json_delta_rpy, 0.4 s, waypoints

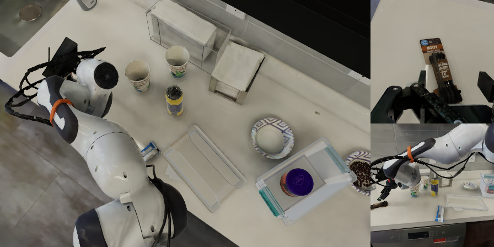R 629 651 85, 20 70 -68, 98 -14 15, 73. Camera 298 95 959, 31 11 -94, 35 -94 1

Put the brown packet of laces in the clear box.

{"arm": {"position": {"x": 4.1, "y": 5.8, "z": -10.4}, "rotation": {"roll": -0.2, "pitch": 0.0, "yaw": -0.9}, "grip": 0.83}}
